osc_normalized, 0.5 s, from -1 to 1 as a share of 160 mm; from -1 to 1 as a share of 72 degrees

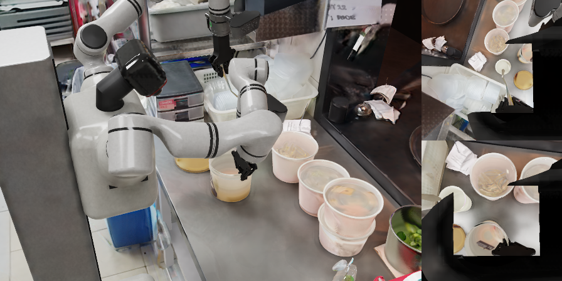R 320 -52 95, -1 2 -100, 18 -98 -2, 4. L 373 237 262, 11 9 -99, -92 -36 -14, 15. Camera -107 -926 932, 29 75 -59, 94 -35 1

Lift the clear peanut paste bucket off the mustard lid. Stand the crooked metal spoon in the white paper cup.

[0.002, -0.004, 0.077, 0.000, 0.000, 0.000, 0.04, 0.108, -0.103, -0.357, 0.000, 0.000, 0.000, 1.00]
